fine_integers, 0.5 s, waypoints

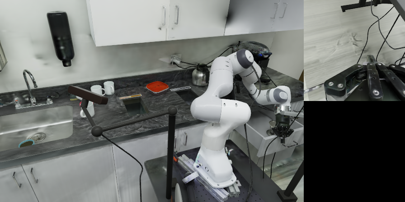R 1 -526 -64, -58 33 -74, 37 92 12, 0. Camera -610 534 763, 82 -28 -50, -33 -95 0
114,-52557,-6429,-4042,-23980,-3141,44

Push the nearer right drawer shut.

9274,-53606,-7429,-4023,-27522,-4040,1
